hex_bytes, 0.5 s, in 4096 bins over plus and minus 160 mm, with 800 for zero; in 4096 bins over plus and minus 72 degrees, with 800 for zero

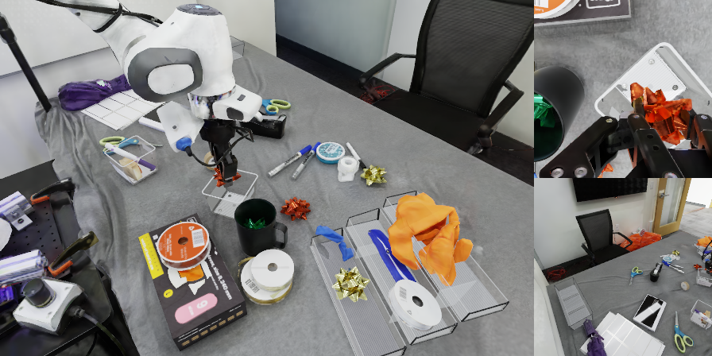R -120 501 561, -2 100 -3, -40 1 92, 34. Camera 609, -4 67 74, 100 5 0

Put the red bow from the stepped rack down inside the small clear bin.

8018069457FB7FA7FEFFF
